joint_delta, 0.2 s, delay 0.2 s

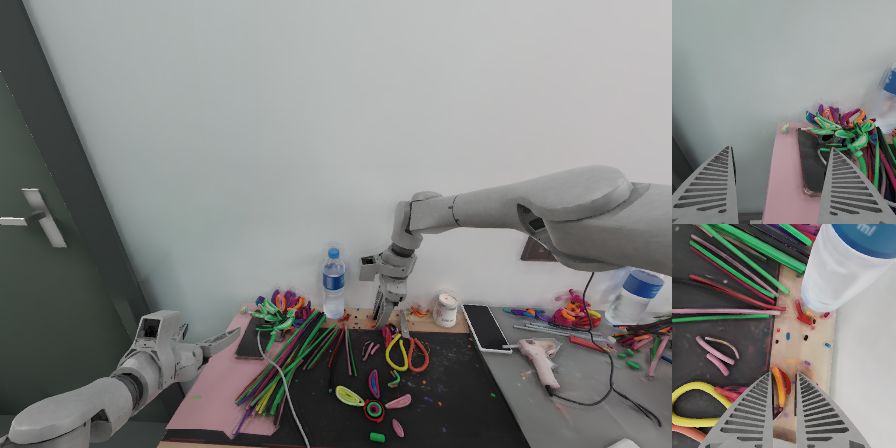R joints 43 -17 -126 -55 47 -20 58, 609 -96 13, -1 17 -98, 100 5 0, 28. L joints 82 11 -22 -145 -16 53 -13, 499 320 96, 88 -8 -47, -9 -100 0, 118. Base. Camera 41 27 615, 89 0 -46, 0 -100 0

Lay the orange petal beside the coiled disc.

R498501501502499501500495 L500500500500500500500501 B500500500
